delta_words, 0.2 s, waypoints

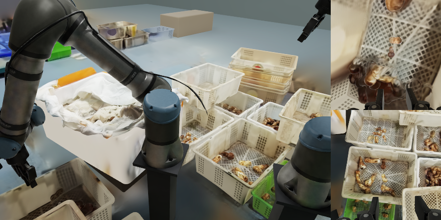R 564 227 946, -27 93 23, 64 0 77, 50. L -542 727 625, 21 96 -18, -84 27 48, 33. Camera 979, 0 52 86, 100 0 0

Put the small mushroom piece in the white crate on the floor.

R down 1 tipaway 0 close 1 L left 4 up 72 away 21 tipaway 2 tipleft 3 open 1
